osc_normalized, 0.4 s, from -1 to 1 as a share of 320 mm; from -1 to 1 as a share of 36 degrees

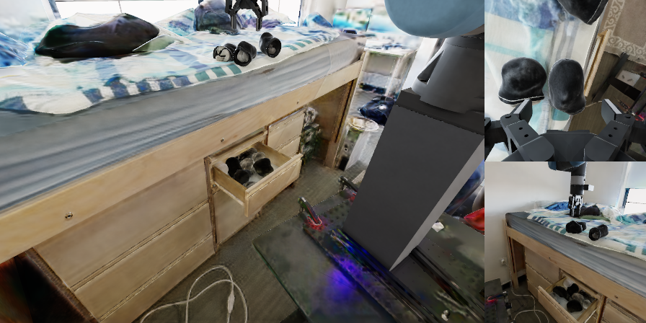R 629 40 64, 0 0 -100, -87 -49 0, 85. Camera -133 539 168, 68 -44 -59, -53 -84 2

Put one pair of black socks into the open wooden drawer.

[-0.009, -0.005, -0.071, 0.000, -0.003, 0.092, -1.00]
